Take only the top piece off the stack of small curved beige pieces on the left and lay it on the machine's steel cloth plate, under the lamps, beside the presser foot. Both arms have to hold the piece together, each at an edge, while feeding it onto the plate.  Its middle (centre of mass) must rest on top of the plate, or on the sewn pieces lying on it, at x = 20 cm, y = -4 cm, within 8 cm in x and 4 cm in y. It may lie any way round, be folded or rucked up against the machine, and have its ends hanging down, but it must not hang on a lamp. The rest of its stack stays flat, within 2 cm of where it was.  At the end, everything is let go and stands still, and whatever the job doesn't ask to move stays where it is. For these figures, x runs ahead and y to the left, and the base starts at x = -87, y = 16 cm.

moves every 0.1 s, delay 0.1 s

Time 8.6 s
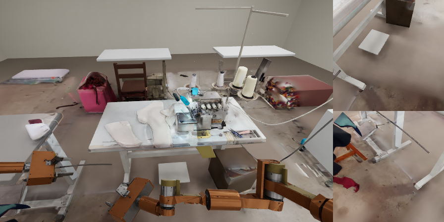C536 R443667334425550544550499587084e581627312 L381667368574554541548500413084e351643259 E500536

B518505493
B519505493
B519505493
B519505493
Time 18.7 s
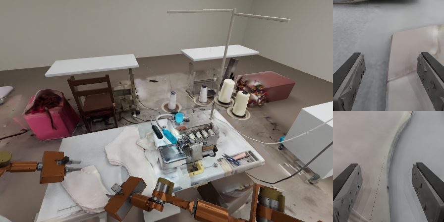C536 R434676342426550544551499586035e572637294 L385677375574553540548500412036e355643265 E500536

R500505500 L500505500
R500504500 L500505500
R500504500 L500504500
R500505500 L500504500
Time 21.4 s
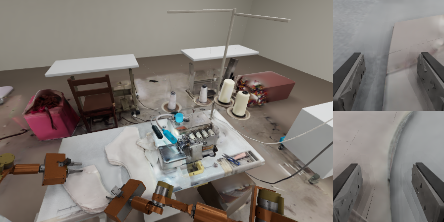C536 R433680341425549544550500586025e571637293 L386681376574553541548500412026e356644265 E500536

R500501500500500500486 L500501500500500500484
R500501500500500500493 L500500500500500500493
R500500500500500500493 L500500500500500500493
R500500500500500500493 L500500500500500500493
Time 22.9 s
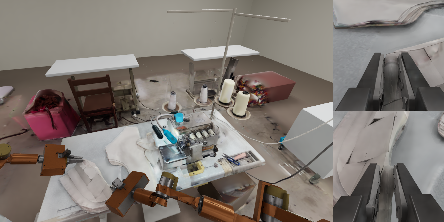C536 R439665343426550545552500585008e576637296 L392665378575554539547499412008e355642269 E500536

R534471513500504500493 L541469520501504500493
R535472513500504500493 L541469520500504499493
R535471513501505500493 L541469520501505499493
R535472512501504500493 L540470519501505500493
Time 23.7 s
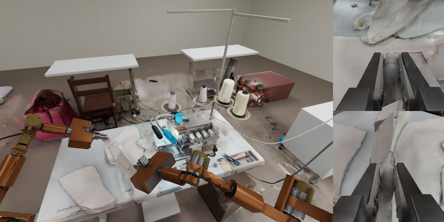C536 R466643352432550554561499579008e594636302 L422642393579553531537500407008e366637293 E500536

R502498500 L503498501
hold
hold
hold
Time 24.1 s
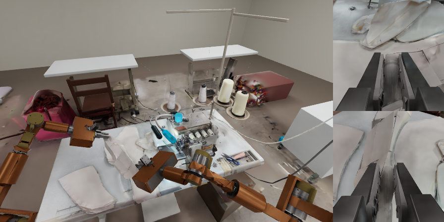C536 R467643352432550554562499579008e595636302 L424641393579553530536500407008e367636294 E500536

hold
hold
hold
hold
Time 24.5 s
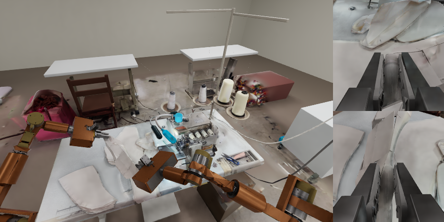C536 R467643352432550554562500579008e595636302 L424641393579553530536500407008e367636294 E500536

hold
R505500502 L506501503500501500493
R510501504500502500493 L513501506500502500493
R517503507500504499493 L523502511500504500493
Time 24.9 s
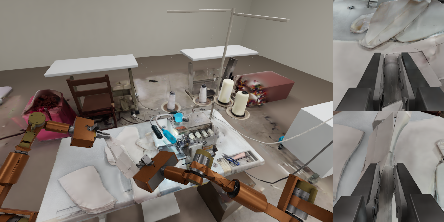C536 R468643353432550554562500578008e596637302 L425642394579554529535499406008e368636295 E500536

R522505508500505500493 L530503515500505500493
R521504508500504500493 L527501513500504500493
R521505507500504500493 L527501513500504500493
R523504508500505500493 L530503515500505500493
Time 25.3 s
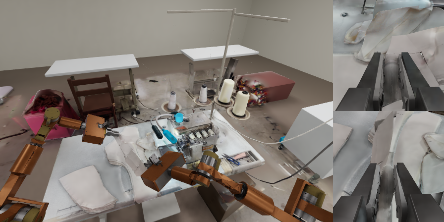C536 R476644356436550558567500574008e601638299 L436643399581554524529499404008e374633302 E500536

R524505509500505500493 L533502515500505500493
R514503506 L520500509
R515503506500503499493 L520500509501503499493
R521504507500504500493 L527503513501504500493
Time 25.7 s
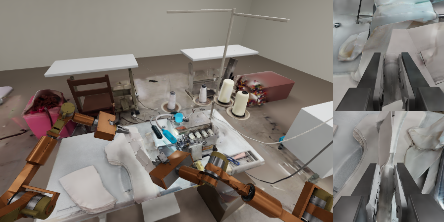C536 R484646359439550562571500570008e606639297 L447644404582554520524499403008e381629310 E500536

R524504508500505500493 L532502515500505500493
R515504505 L520500509500503500493
R515503506500502500493 L520500509500502500493
R522504508500503500493 L527503513500503500493
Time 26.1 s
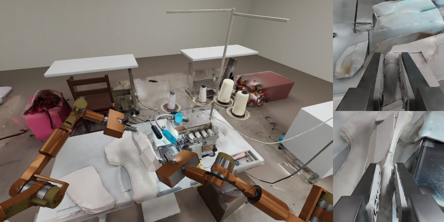C536 R492647361443550565575500566008e611640295 L457645409583554515519499402008e387624316 E500536

R526505509500504500493 L533502515500504500493
R515503505 L520500509
R518505506 L520500508500502500493
R527506510500501500493 L528504511
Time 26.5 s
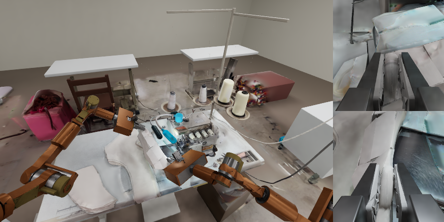C536 R500649364445550567577500564008e618640293 L467647414583554512515499401008e394617323 E500536

R531507512 L532503512
R519505507 L519501507
R516505505 L516502506
R517506506 L518505507
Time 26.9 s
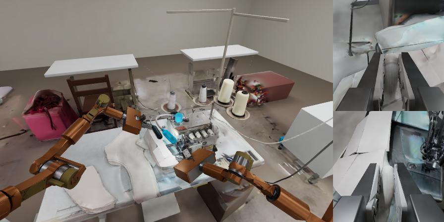C536 R510651368446550568578500563008e627638292 L477648417584554511514499401008e400612327 E500536

R518507507 L518504506
R515506505 L514503505
R512504504 L512503504
R509503503 L509502503
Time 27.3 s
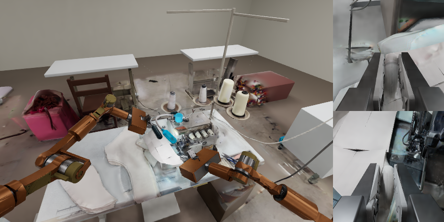C536 R516653370445550568578500563008e632637291 L484651420584554511514499401008e405608329 E500536

R507503502 L507501502
R506503502 L505502502
R505503502 L504502502
R504503502 L504501502
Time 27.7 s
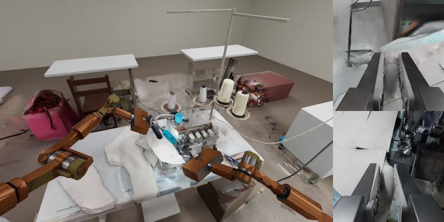C536 R518653371445549568578500563008e635636291 L486652421584554511514499401008e407606331 E500536

R504502502 L505501502
R505502502 L505502502
R504502501 L503501501
R502502500
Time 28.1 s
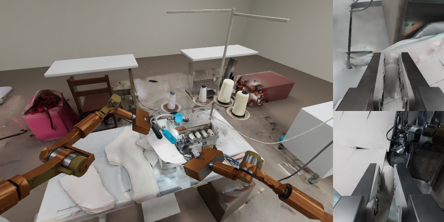C536 R520654372445549568578500563008e637636291 L488653421583554511514499401008e408604332 E500536

hold
hold
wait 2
R501500501500501500516 L500500500501501499516
R500500501500501500516 L500500500501501500516
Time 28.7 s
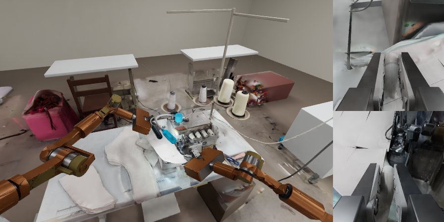C536 R520654372445549568578500563013e637636290 L488653421584554511513499401013e408603332 E500536

R500501500500500500506 L500500501500500500506
R500499500
hold
hold
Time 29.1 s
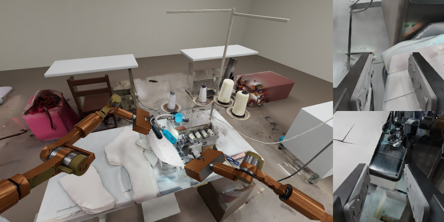C536 R521655372446550568578500562023e637636290 L488653422584554511513500401024e409603332 E500536

hold
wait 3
R502497498 L495496499
R503494496 L491493498
R506487491 L481487497
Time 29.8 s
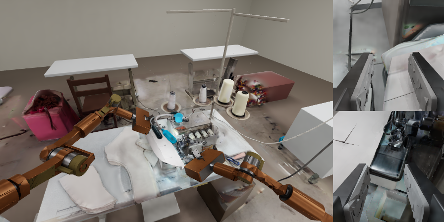C536 R521654371446550568578500562023e637636290 L487651422584553511513500401024e408604331 E500536

R510481488 L473482496499499501500
R511479486 L470480497
R511479486 L470480496
R508484490 L477485497
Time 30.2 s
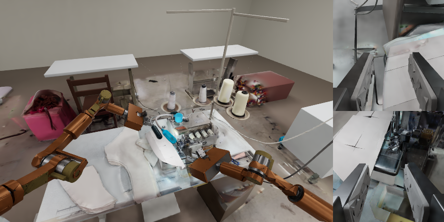C536 R525647366446550568578500562023e641635289 L477643420584554511514499401024e401609329 E500536

R505490494 L486491498
R502496497 L493496499
L498499500
hold
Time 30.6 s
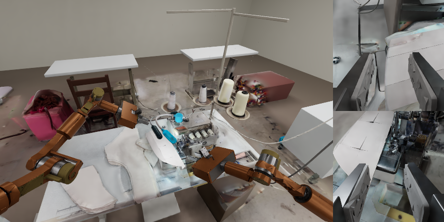C536 R527643364446550568578500562023e642634289 L472640419583554511514499401024e397610328 E500536

hold
hold
hold
hold
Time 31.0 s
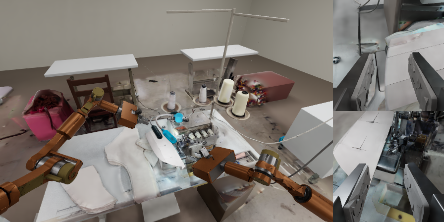C536 R527643364446550568578500562023e642634289 L472640419583554511514499401024e397610328 E500536

hold
hold
hold
hold
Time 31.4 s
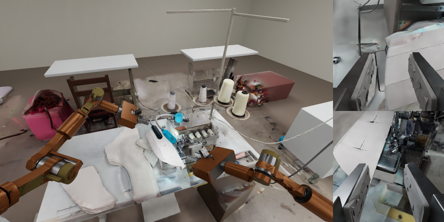C536 R527643364446550568578500562023e642634289 L472640419583554511514499401024e397610328 E500536

hold
hold
hold
hold
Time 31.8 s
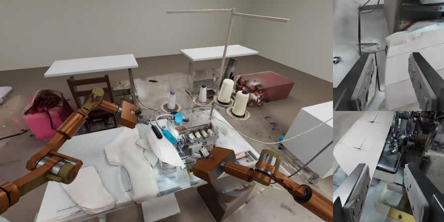C536 R527643364446550568578500562023e642634289 L472640419583554511514499401024e397610328 E500536

done
